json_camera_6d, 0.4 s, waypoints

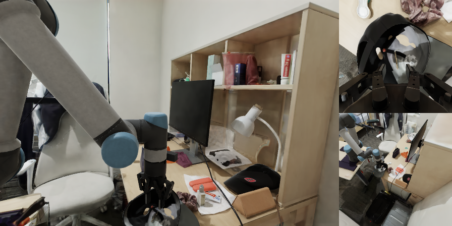R -52 301 563, -3 99 14, 88 9 -47, 43. Camera 451, 3 -99 -14
{"arm": {"position": [-0.052, 0.301, 0.563], "rotation": [0.479, -0.105, 0.872, 0.877, 0.095, -0.470], "gripper": 0.043}}

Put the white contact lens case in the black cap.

{"arm": {"position": [-0.050, 0.265, 0.558], "rotation": [0.481, -0.109, 0.870, 0.876, 0.090, -0.473], "gripper": 0.044}}
